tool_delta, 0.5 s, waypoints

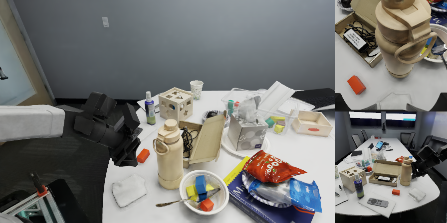R -132 422 406, 63 72 29, 36 6 -93, 51. Camera 569, -2 52 85, 100 4 0

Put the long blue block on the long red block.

R549599497540514437495
